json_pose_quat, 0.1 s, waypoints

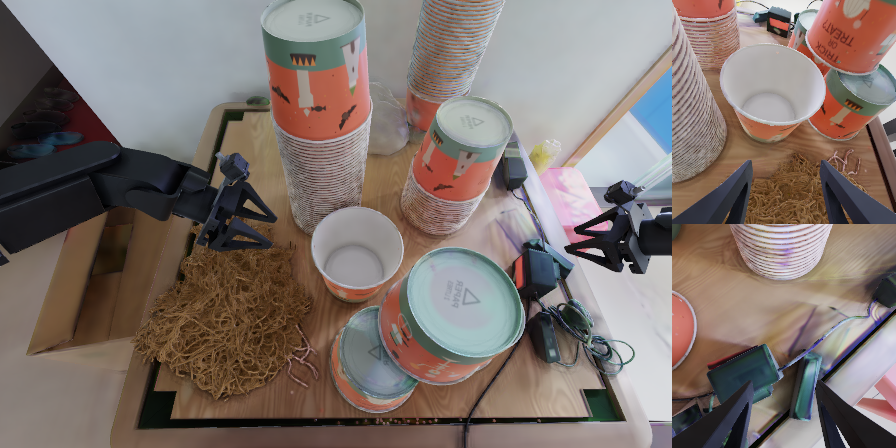R 479 -416 126, 39 45 -80, 76 -65 1, 49. L 464 137 192, -12 -82 -57, -98 1 19, 52. Base. Camera 220 24 609, 52 0 -85, 0 -100 0
{"right": {"position": [0.479, -0.416, 0.126], "rotation": [0.129, -0.861, -0.400, -0.285], "gripper": 0.049}, "left": {"position": [0.464, 0.137, 0.192], "rotation": [0.385, 0.654, -0.596, 0.262], "gripper": 0.052}, "base": [0.000, 0.000, 0.000]}

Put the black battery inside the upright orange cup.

{"right": {"position": [0.478, -0.424, 0.125], "rotation": [0.126, -0.873, -0.375, -0.287]}, "left": {"rotation": [0.388, 0.658, -0.592, 0.258], "gripper": 0.053}, "base": [0.000, 0.000, -0.001]}
